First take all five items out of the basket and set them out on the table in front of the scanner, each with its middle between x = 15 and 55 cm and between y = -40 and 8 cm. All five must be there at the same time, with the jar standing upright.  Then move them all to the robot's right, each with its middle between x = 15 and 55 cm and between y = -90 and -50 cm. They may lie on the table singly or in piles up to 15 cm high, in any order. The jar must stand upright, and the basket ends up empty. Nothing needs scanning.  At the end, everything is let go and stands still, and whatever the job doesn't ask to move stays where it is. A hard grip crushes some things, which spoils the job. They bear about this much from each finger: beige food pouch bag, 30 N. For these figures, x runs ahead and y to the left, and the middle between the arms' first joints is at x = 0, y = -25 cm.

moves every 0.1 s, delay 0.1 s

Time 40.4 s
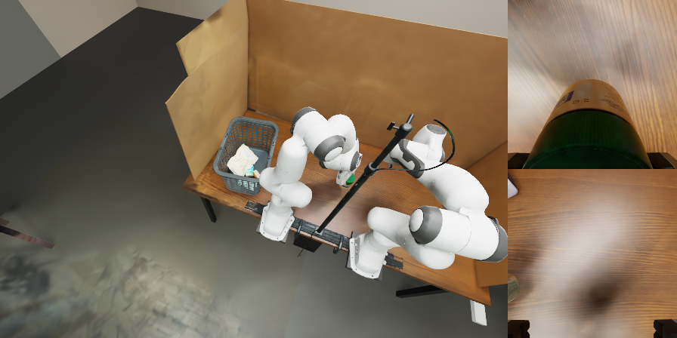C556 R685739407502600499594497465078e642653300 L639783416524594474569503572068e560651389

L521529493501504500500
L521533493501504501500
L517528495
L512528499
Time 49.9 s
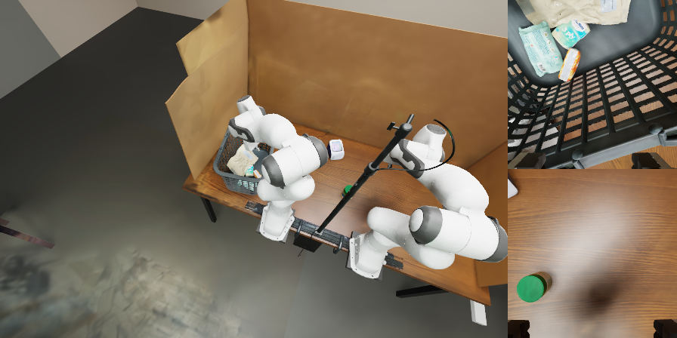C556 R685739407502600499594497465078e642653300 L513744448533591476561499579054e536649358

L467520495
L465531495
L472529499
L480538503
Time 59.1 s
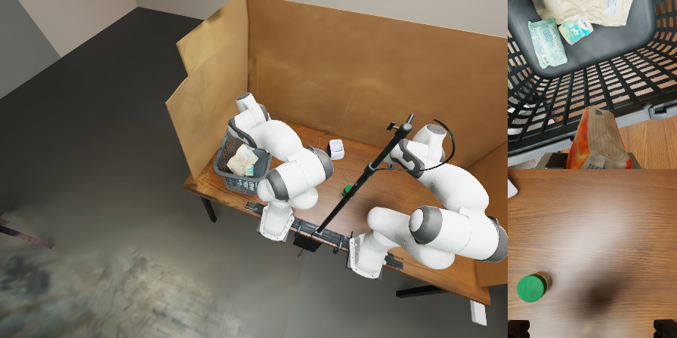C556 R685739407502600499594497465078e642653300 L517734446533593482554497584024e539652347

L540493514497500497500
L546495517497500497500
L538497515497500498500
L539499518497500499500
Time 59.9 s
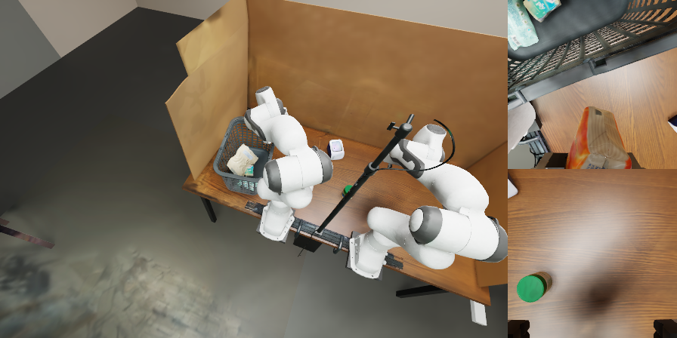C556 R685739407502600499594497465078e642653300 L539733453533592479558497581024e538651350

L542504519497500498500
L547505519497500498500
L540504516
L541507513497500499500
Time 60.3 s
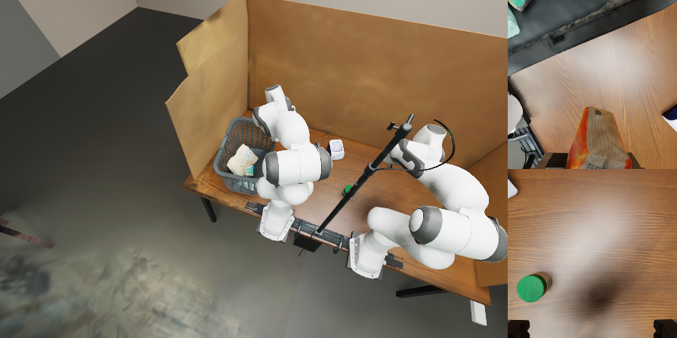C556 R685739407502600499594497465078e642653300 L550735457533592478560497580024e538650354

L543510511498500499500
L548513510498500499500
L540511507
L540515502497500499500
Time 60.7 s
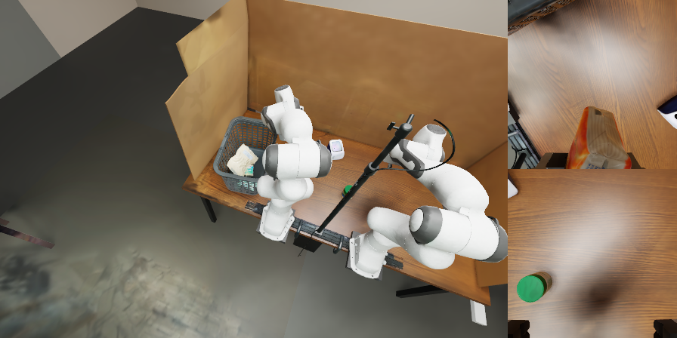C556 R685739407502600499594497465078e642653300 L561738460532592478562497578024e538649358

L540519498498500499500
L544523495498500499500
L536520494
L535522489498500499500
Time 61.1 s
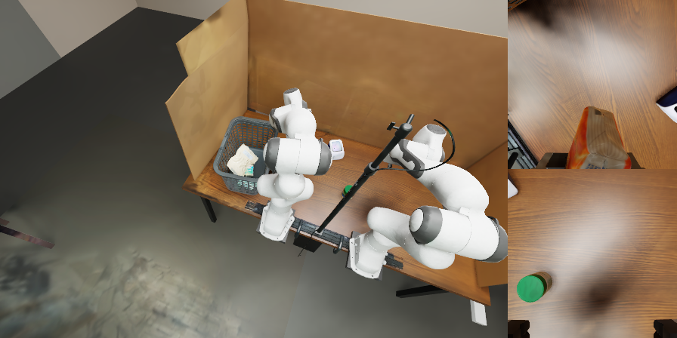C556 R685739407502600499594497465078e642653300 L571743460532592477564498577024e539648362

L534525486
L536528482498500499500
L530524484
L529525481
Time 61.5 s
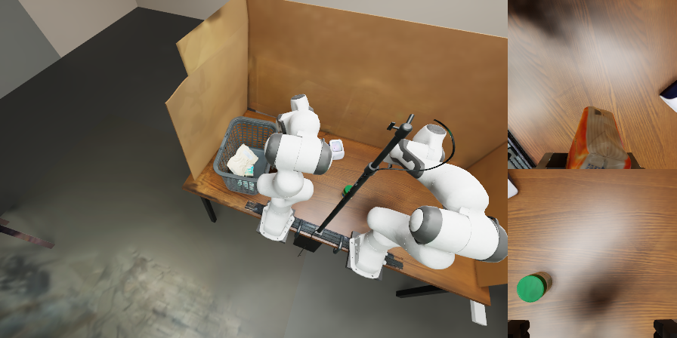C556 R685739407502600499594497465078e642653300 L580750456531592476566498575024e539648364

L529527480498499499500
L532531476
L527526480498499500500
L527527479498500500500
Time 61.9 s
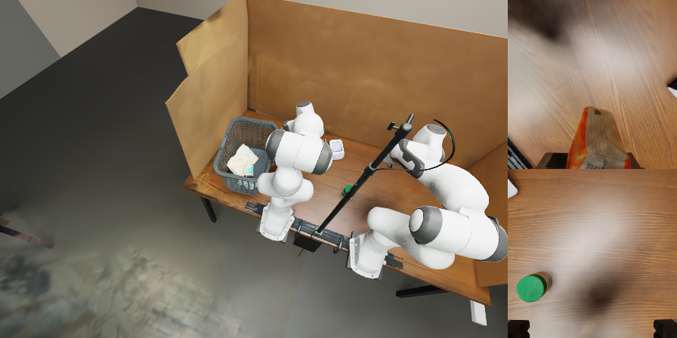C556 R685739407502600499594497465078e642653300 L587757450531592475567498574024e540647366

L528527478
L531531476499500499500
L526526479
L527527478
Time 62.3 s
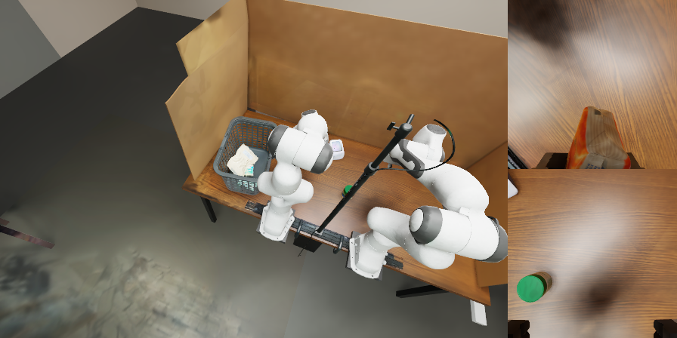C556 R685739407502600499594497465078e642653300 L594765444531592474568498573024e542647369

L528529478498500500500
L531532476498501500500
L526527480
L526529479
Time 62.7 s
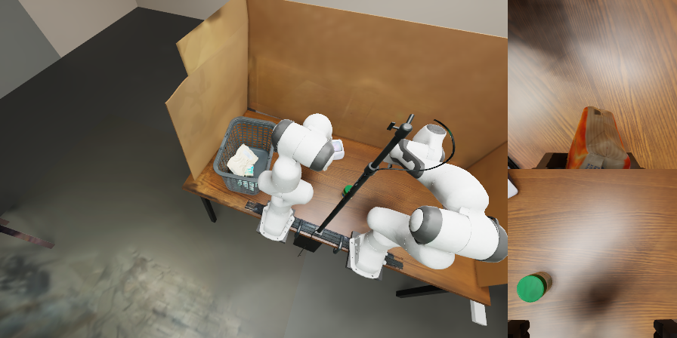C556 R685739407502600499594497465078e642653300 L601772438530592474569498572023e544647374

L527530478498501499500
L530534475
L525529479498502499500
L526530478
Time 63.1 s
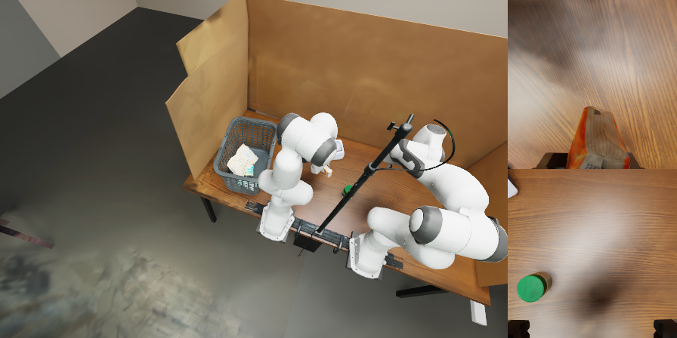C556 R685739407502600499594497465078e642653300 L608780432530592474570498572023e548647380

L528531479499502499500
L533533477499503499500
L529528481498502499500
L528534484498502499500
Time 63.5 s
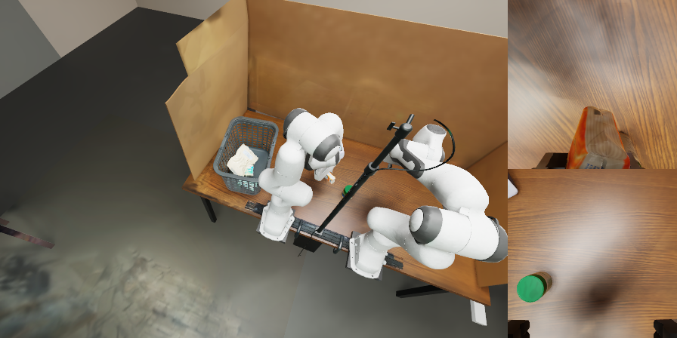C556 R685739407502600499594497465078e642653300 L614788425529592473572498570023e554649387

L526539487
L525544487
L522540488
L518539492
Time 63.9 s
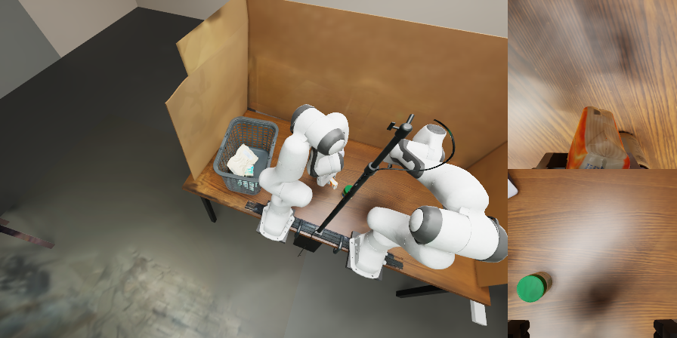C556 R685739407502600499594497465078e642653300 L619796421529592473573497569023e561652396

L514536496
L511532499
L510529499
L510525499
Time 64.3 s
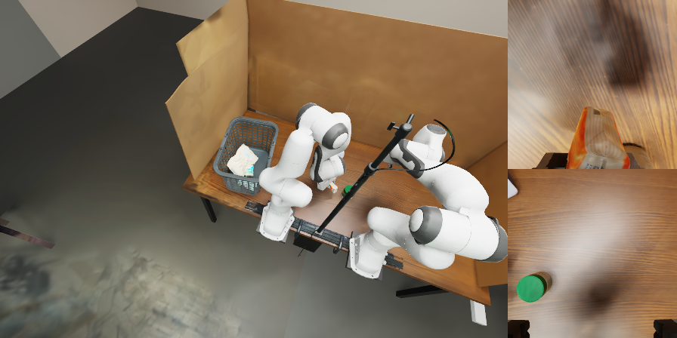C556 R685739407502600499594497465078e642653300 L620805420529592472573498569023e568658405

L509522499
L509519500
L508517500
L508516500
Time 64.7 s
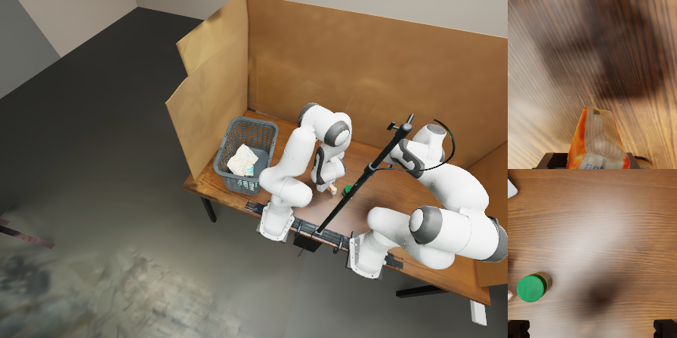C556 R685739407502600499594497465078e642653300 L621810420528592472573498568023e571661410

L508516500
L507514500
L507511500499500499532
L507509500499500499532
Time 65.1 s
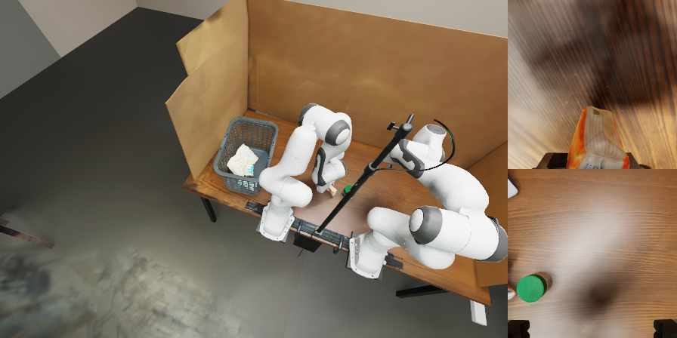C556 R685739407502600499594497465078e642653300 L621812420528592472573498568029e573664413

L506507500499500499520
L506506501
L505505501
L505505501
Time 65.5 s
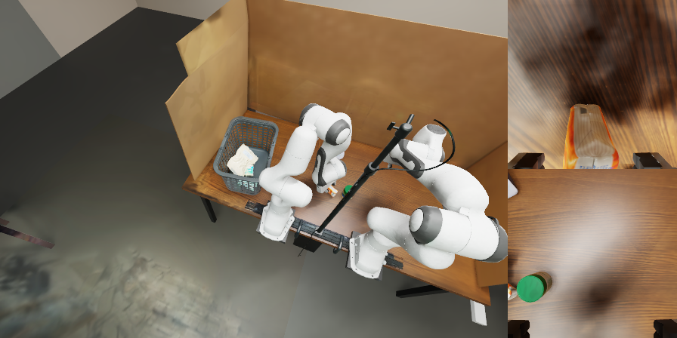C556 R685739407502600499594497465078e642653300 L622813420529591471573498568056e573664414

L503504500
L502503500
hold
hold
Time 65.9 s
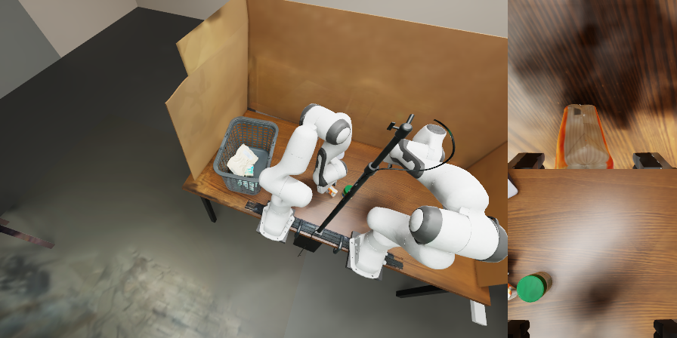C556 R685739407502600499594497465078e642653300 L623814420529591471573499568056e574666415

hold
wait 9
L494482505
L489466510
L482452515
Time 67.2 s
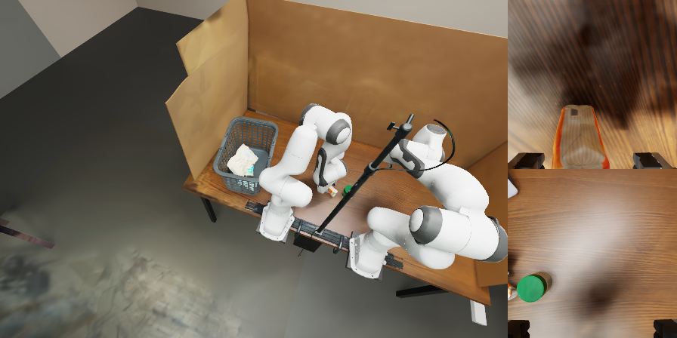C556 R685739407502600499594497465078e642653300 L623814421529591471573498568056e573665414

L477442516
L466436520499495502523
L458434522499492504523
L450435525499490505513
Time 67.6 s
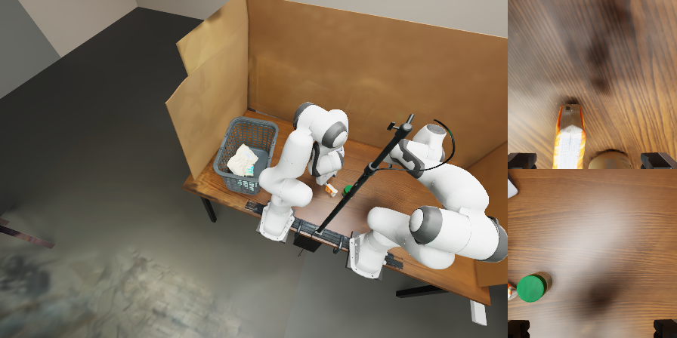C556 R685739407502600499594497465078e642653300 L619800429531591473573496569072e564656403

L446437526499488505500
L445439527499487505500
L446441527499487505500
L447442526499487506500
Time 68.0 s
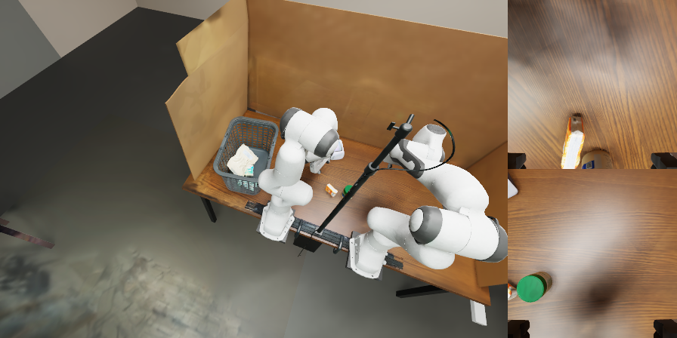C556 R685739407502600499594497465078e642653300 L605782441531592478565496576079e550648387

L448443526498487506500
L449444526498487506500
L450444527498487506500
L449445527499487506500
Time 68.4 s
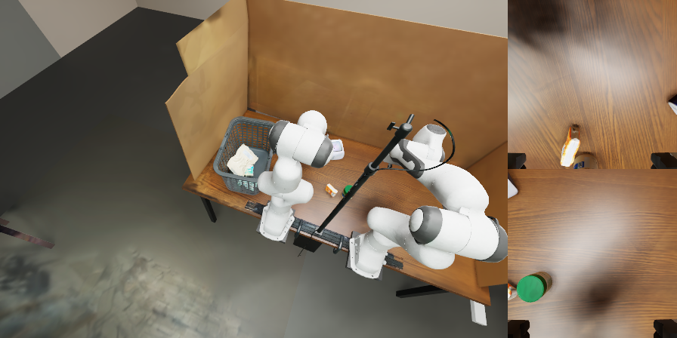C556 R685739407502600499594497465078e642653300 L591766452531593482555497583079e542647373

L447447526498487506500
L449456519498488505500
L452465512498488505500
L455472507497489505500
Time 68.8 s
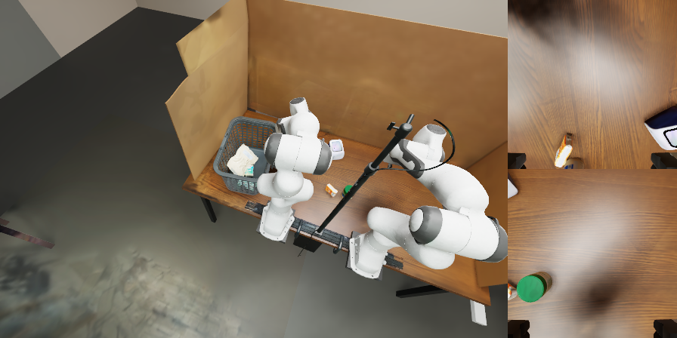C556 R685739407502600499594497465078e642653300 L576751462531594488545497589079e539648364

L466481502497492505500
L465483499496493505500
L461485497496494504500
L455484496496493504500
